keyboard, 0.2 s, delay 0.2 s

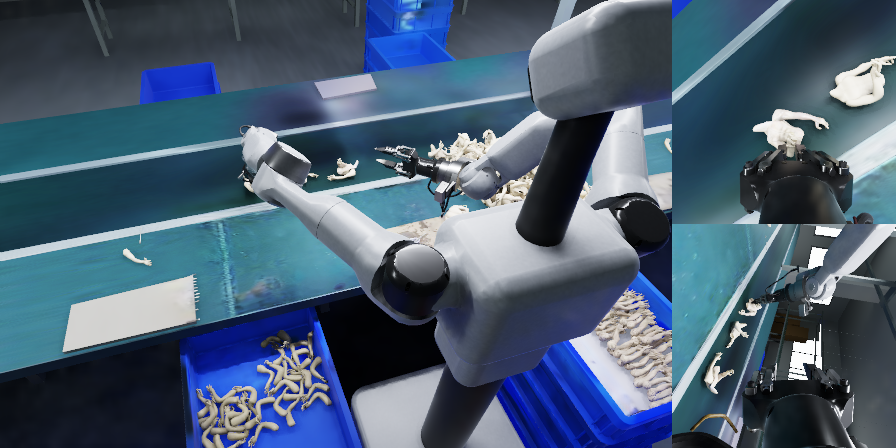R 124 747 1027, -85 8 52, -17 -98 -12, 43. L -281 941 1124, -22 87 45, 91 35 -23, 12. Camera 981, 0 71 71, 100 0 0

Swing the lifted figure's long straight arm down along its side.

L> a1 x12
